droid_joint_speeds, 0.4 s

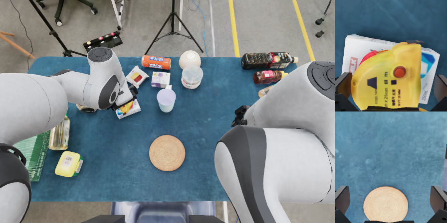R joints -1 -40 0 -153 1 113 44, 336 -250 310, 1 1 -100, -100 -1 -1, 85. L joints -6 25 -5 -121 4 145 88, 561 140 63, -2 1 -100, -55 84 2, 85. Camera 215 -55 825, 38 0 -93, 0 -100 0

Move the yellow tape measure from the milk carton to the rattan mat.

[0.00, 0.00, 0.00, 0.00, 0.00, 0.00, 0.00, 0.00, 0.00, 0.00, 0.00, 0.00, 0.00, 0.00, 0.00, 0.00]
